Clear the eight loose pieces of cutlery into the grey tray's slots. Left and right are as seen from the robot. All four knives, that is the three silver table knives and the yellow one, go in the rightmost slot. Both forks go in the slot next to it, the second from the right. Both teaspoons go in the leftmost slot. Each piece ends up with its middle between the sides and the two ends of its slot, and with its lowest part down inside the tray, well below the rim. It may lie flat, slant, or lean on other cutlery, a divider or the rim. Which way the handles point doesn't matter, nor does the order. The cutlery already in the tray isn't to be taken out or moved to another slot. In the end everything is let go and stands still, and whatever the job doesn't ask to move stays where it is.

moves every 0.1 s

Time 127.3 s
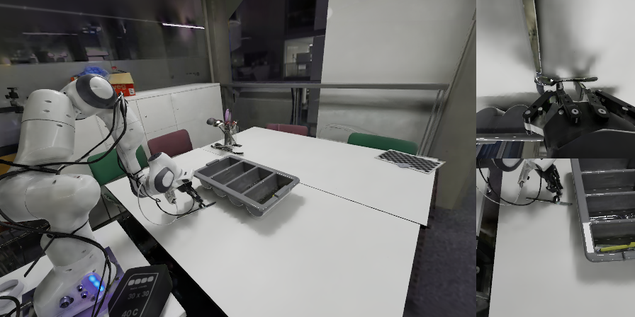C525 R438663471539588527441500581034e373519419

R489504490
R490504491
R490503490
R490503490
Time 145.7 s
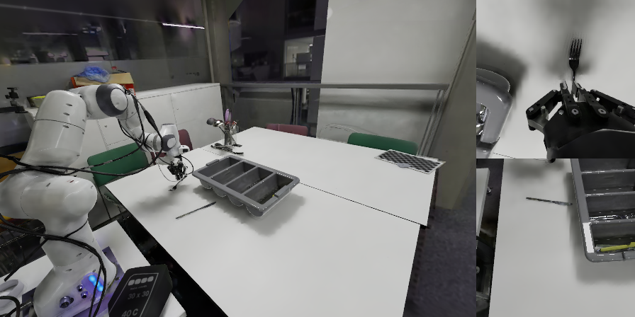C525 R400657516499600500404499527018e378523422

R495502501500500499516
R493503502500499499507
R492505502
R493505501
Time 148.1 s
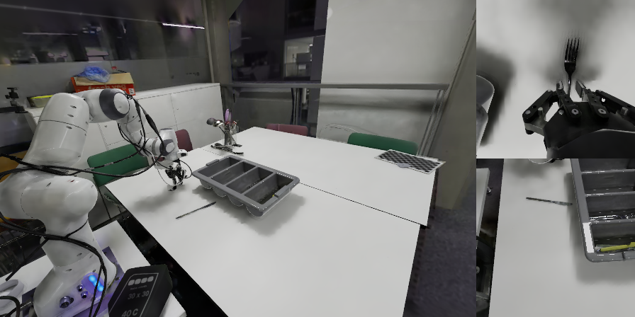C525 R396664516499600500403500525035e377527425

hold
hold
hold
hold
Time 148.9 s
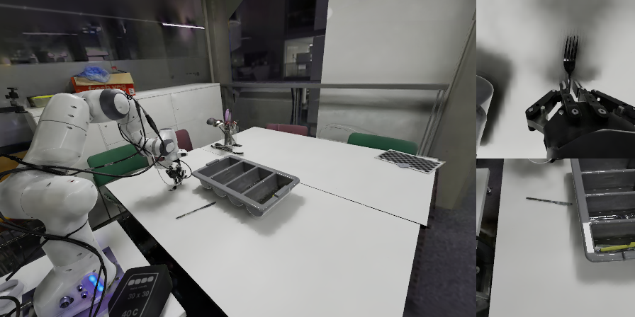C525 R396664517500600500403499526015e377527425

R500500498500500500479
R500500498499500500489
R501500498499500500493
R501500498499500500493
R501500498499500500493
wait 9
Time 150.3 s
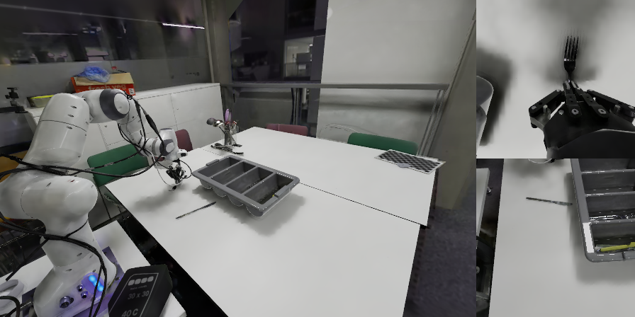C525 R396664517500600500403500526006e377527425

hold
hold
hold
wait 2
R502488500
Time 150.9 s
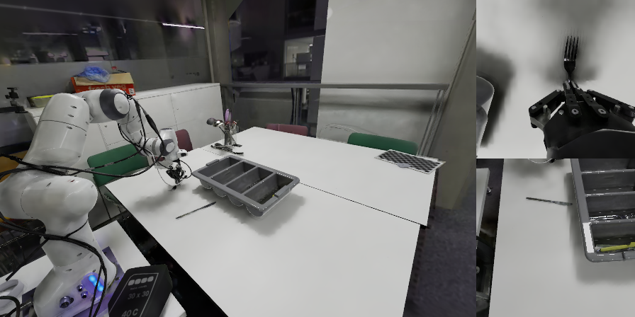C525 R396664516499600499403500526006e377526425

R504477501
R514455501
R523435502
R538422498
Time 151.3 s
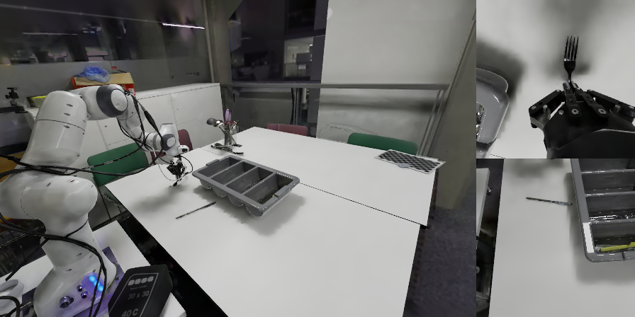C525 R399657516500600498404500527006e377524423

R549416493
R560421486502498500493
R565429480502497500493
R570441475502496500493
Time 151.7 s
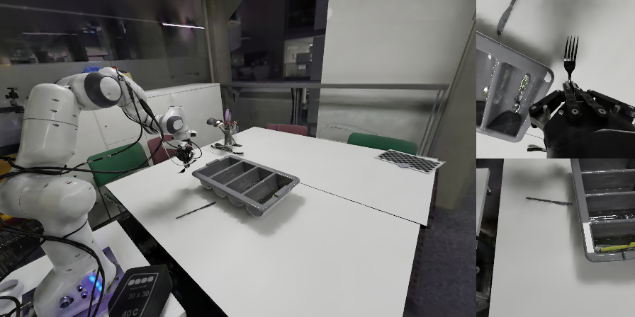C525 R416634513500600498404501529006e381514414

R571451471502496501493
R574461468502496500493
R575467467502497500493
R576474466504501499493
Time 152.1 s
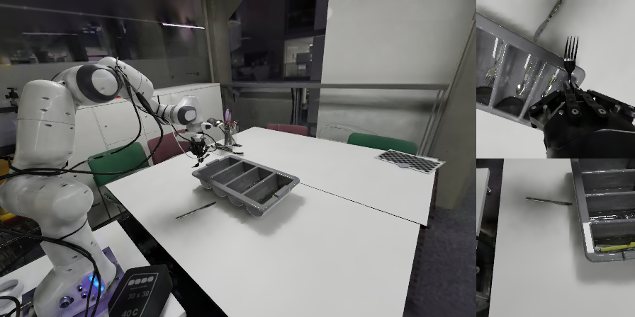C525 R443621501501600498405501530006e388509406

R576479466505504498493
R577486466508509496493
R577491467510512495493
R578499470512515495493
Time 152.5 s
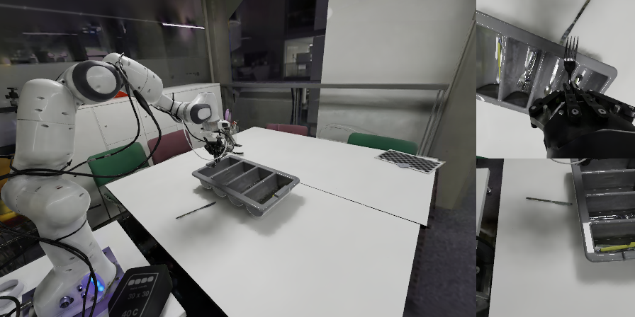C525 R468617488505600501409504542006e394508402

R577506470514516494493
R577517473514517494493
R579527477514517494493
R571542485513515494493
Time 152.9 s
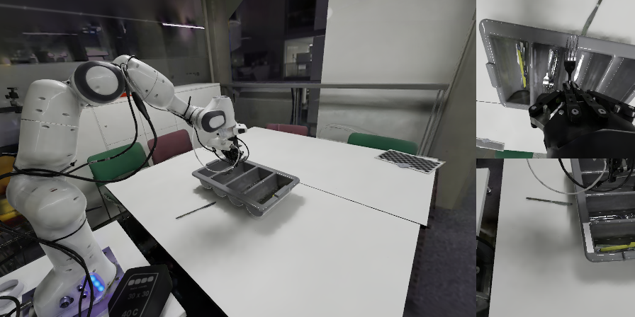C525 R488620477510599508419504558006e399509400

R566553493512513494493
R550560504510509495493
R537563513509507495493
R525555519507503496493
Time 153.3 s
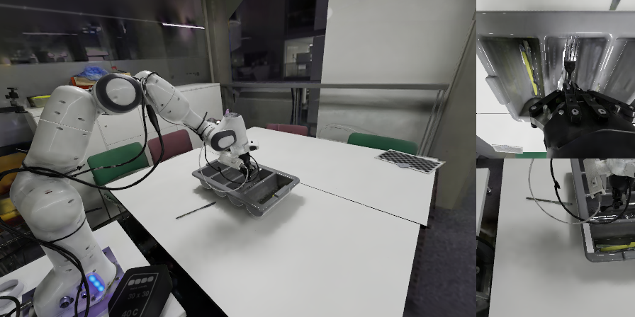C525 R503636471515598513428501570006e408517404

R517547520506500496493
R513534518505499497493
R512524516505498497493
R512516514505498497493
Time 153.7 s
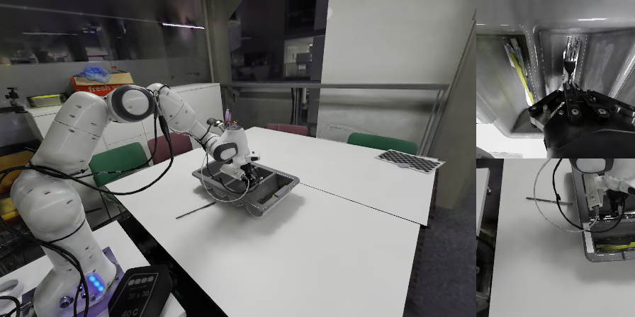C525 R505650473515598514430501571006e412525409

R512512512505498497493
R511507511505498497493
R510503511505498497493
R509500511505497496493
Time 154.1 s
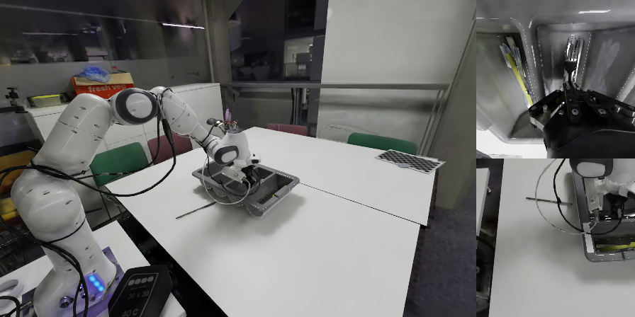C525 R506654474516598514430501571006e414528410

R509498511505497496493
R507499508504498497493
R504500504
R502500502
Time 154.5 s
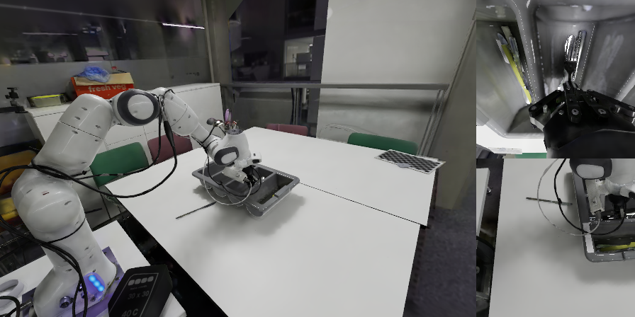C525 R508653476518597518429500570006e414528410

hold
hold
hold
R499500500500500500514
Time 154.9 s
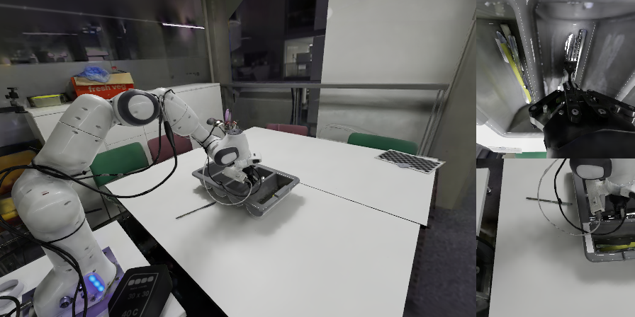C525 R508653476518597519428500570006e415529410

R500500499500500500508
R500500499500500500507
hold
hold
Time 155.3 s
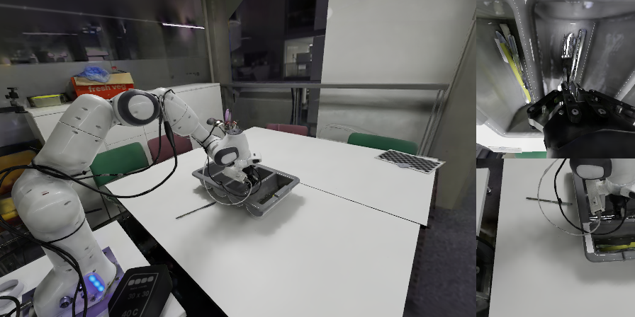C525 R508653476518596519428500570014e415528410

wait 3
R498490498
R497479497
R488460492499500501500
R479442487
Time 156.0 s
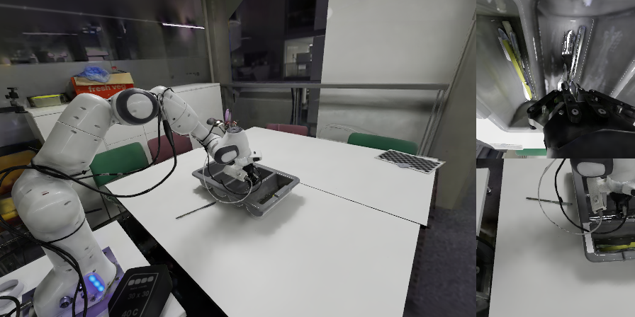C525 R509649477519596520428500570014e413526409

R458433476496503504500
R439431467494505507500
R420442459492508509500
R408454454492511511500
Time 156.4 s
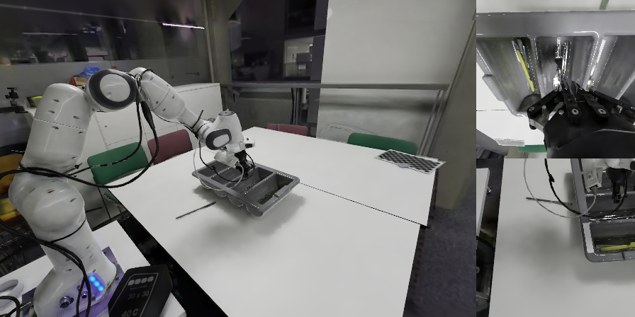C525 R497631473516597517430499572014e403513402

R401474451491512512500
R399489449490513512500
R400506450490514511500
R403517452490514510500
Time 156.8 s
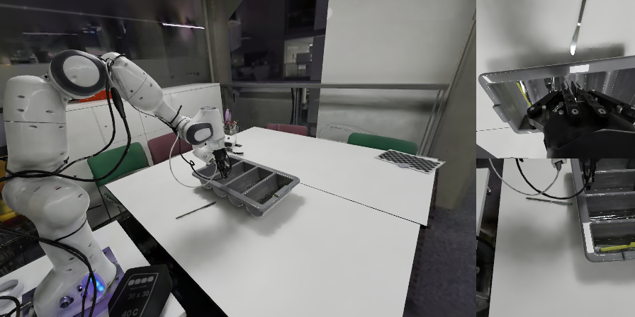C525 R471629464507599509438498578014e392502393

R409530456491513509500
R415538459492511507500
R428543466494509504500
R438546471496507501500
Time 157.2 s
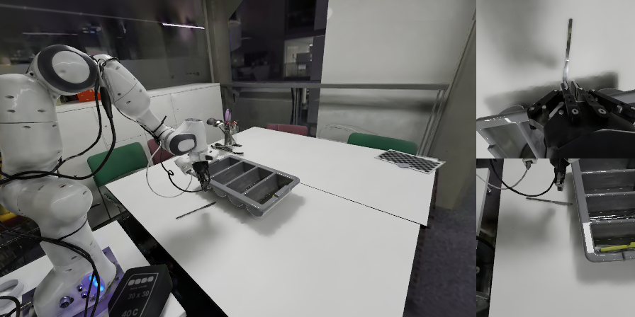C525 R448641455500600501444499583014e387499390

R451544478498505500500
R461542483499504500500
R474536489499504500500
R484531492499504500500
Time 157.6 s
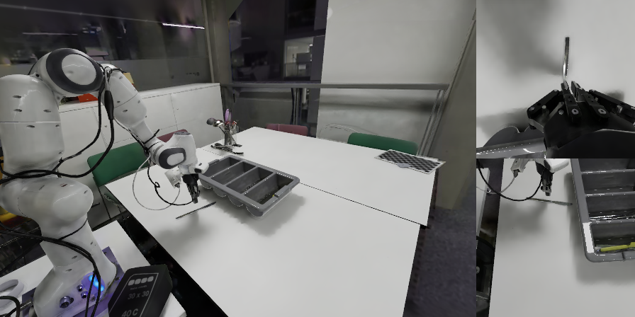C525 R437653451500600500446499584014e386501394

R491520495499503499500
R495511497
R497504497
R497501498
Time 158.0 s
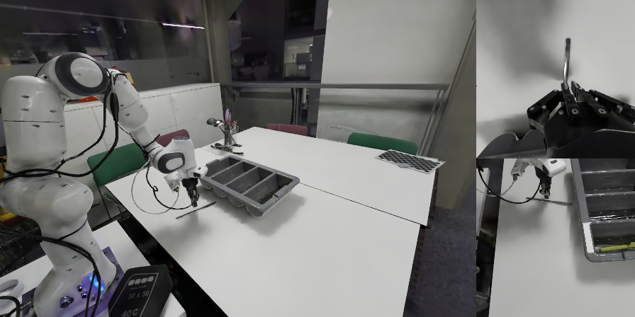C525 R436657451500600500446500584014e387503397

R496500498
R496500498
R496500498
R496500498
R497500499
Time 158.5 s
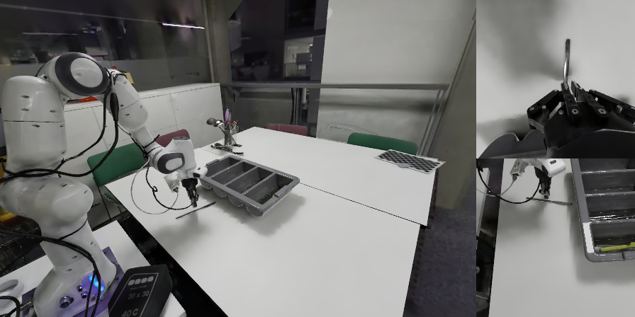C525 R435657450500600500447501585014e387503397

R498499499
hold
hold
hold
